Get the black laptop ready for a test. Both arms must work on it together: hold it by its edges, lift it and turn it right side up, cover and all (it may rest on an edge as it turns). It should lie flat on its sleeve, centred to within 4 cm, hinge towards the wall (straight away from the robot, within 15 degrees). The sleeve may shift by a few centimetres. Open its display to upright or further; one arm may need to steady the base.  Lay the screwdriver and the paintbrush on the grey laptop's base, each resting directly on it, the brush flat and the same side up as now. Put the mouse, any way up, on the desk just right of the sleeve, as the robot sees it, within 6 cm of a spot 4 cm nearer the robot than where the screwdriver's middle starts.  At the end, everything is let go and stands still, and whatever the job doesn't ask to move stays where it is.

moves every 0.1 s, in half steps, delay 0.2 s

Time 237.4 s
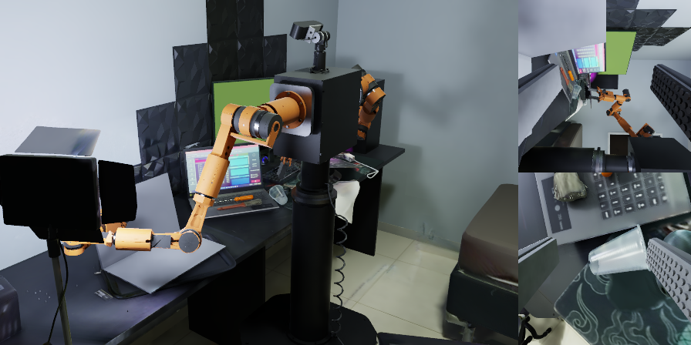C520 R523698768465592483491515598071e620653803 L395664623522502597500400502072e452663552

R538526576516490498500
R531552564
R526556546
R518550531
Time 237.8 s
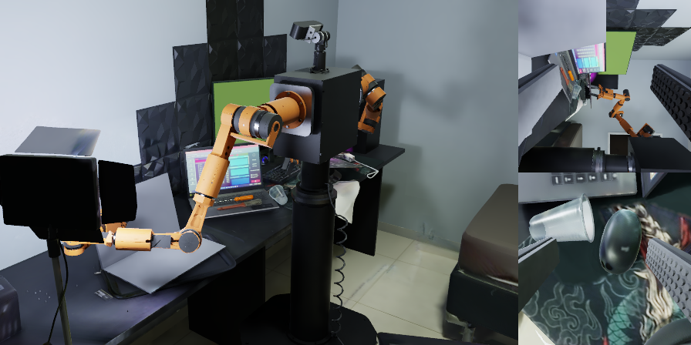C520 R531701785466594493480500598071e630647805 L395664623522502597500400502072e452663552

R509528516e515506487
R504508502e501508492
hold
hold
